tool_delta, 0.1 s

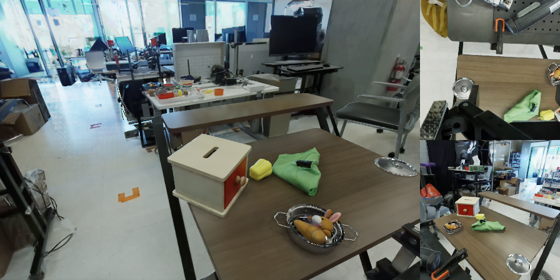R 537 -51 302, -11 99 -8, -88 -13 -45, 89. Camera 353, -1 45 89, 100 3 0

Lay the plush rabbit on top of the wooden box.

R496508510500500502500
